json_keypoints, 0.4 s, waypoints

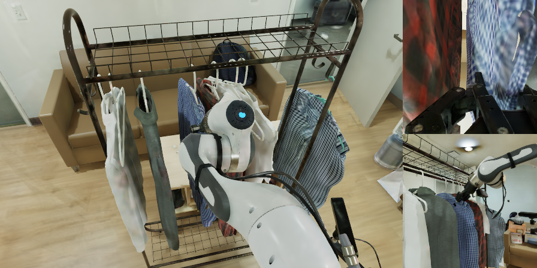R 757 -1 810, 70 8 -71, -11 99 0, 29. Camera 98 157 1426, 71 -16 -69, -22 -98 0
{"arm": {"points": [673.7, -10.3, 895.8, 759.8, -25.0, 810.1, 754.6, 23.3, 810.3]}}

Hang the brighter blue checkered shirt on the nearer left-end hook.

{"arm": {"points": [679.5, -8.3, 890.2, 764.3, -9.0, 804.8, 762.2, 10.9, 804.9]}}
